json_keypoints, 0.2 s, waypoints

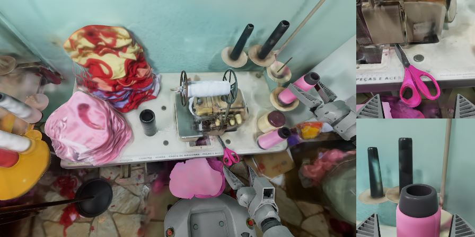R 704 -289 268, 94 20 -26, 21 -98 0, 98. L 428 -47 57, 72 -4 -69, -5 -100 0, 98. Camera 382 268 771, 37 -11 -92, -9 -99 8
{"right": {"points": [590.2, -313.5, 298.5, 691.1, -231.6, 267.2, 716.0, -346.5, 267.8]}, "left": {"points": [341.8, -42.9, 140.0, 424.9, -106.2, 56.6, 431.3, 11.6, 57.0]}}

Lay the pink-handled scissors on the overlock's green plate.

{"right": {"points": [557.9, -322.2, 307.6, 658.5, -239.4, 275.7, 683.6, -356.9, 275.9]}, "left": {"points": [352.8, -45.4, 131.9, 435.6, -110.5, 48.8, 442.7, 9.1, 48.6]}}
